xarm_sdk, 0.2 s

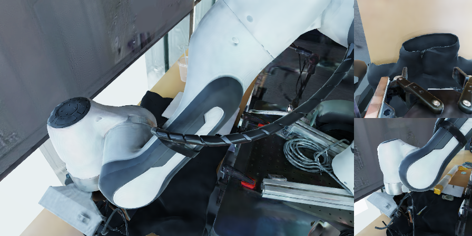R 568 405 143, 0 0 -100, 100 -2 0, 89. Camera 295 579 741, 32 -64 -70, -89 -45 0
arm.set_servo_cartesian([568.5, 405.2, 142.5, -179.8, 0.2, 89.0])
arm.set_gripper_position(847)

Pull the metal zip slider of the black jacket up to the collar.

arm.set_servo_cartesian([564.7, 403.0, 145.2, -180.0, 0.4, 89.1])
arm.set_gripper_position(850)
